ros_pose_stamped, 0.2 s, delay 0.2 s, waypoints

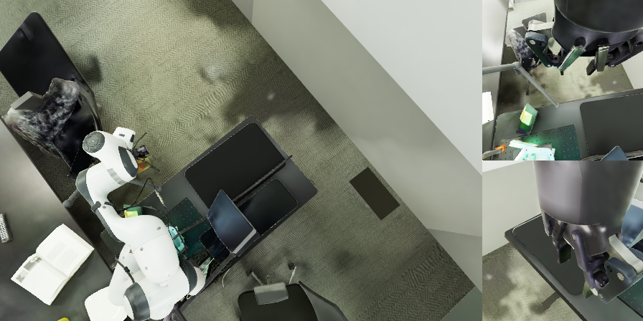R 282 354 365, -1 -2 -100, 99 -17 0, 56. Camera 532 -32 1442, 9 10 -99, 79 -62 1
pose: {position: {x: 0.2822, y: 0.3538, z: 0.3651}, orientation: {x: 0.764, y: 0.645, z: -0.007, w: 0.004}}
gripper: {position: 0.0559}

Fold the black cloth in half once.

pose: {position: {x: 0.3934, y: 0.3173, z: 0.2751}, orientation: {x: 0.837, y: 0.547, z: 0.000, w: -0.003}}
gripper: {position: 0.0557}
